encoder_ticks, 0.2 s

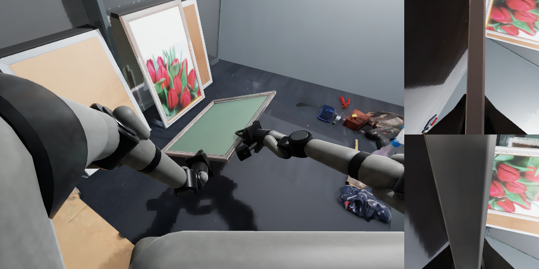R joints -29 33 -49 -73 -59 -16 0, 599 -83 181, 62 60 -51, 28 43 86, 13. L joints -55 7 -122 -62 -123 -2 -65, 546 61 129, 95 -6 -29, 29 43 85, 14. Torso joints 14. Base. Camera 64 60 734, 69 0 -72, 0 -100 0
1713,2428,1491,1216,1380,1867,2043,13,1422,2132,665,1347,650,2026,1308,14,14,0,0,2048

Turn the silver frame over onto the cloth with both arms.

1719,2423,1500,1220,1378,1867,2060,0,1427,2127,665,1352,648,2022,1303,0,14,0,0,2048
